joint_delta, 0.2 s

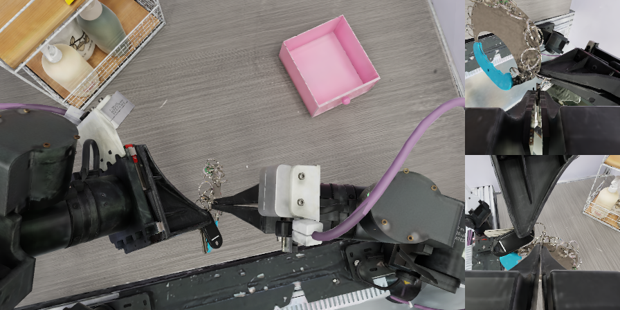R joints 55 58 56 -6 -18 -4, 161 15 339, 28 95 -14, 96 -28 2, 3. L joints -37 78 98 -74 30 -56, 155 50 354, 10 -71 -70, 11 -69 71, 4. Camera 141 5 764, 18 -4 -98, -22 -98 0

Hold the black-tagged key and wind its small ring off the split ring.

R499507502505496506497 L499500501498499499496
